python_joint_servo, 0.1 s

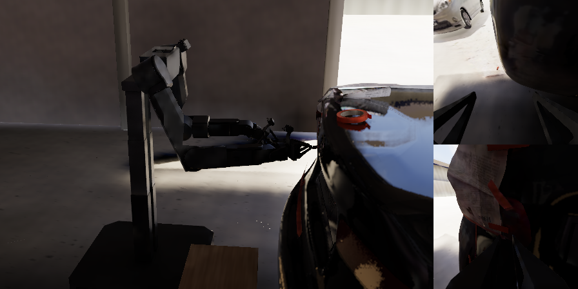R joints -30 13 25 -67 -22 8 -3, 741 -107 882, 91 42 5, 42 -91 1, 21. L joints 6 -8 1 86 0 -1 -34, 611 269 748, 85 8 -52, 2 -99 -13, 99. Torso joints 80. Base. Camera 606 -2053 1590, -12 93 -34, 99 12 0
right.servo_j([-0.516, 0.219, 0.436, -1.164, -0.376, 0.136, -0.050])
right.gripper.move(0.021)
left.servo_j([0.102, -0.132, 0.017, 1.507, 0.003, -0.011, -0.586])
left.gripper.move(0.099)
torso.move(0.080)
base.move(0.000, 0.000, 0.000)

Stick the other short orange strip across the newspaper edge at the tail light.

right.servo_j([-0.460, 0.255, 0.420, -1.248, -0.392, 0.131, -0.014])
right.gripper.move(0.022)
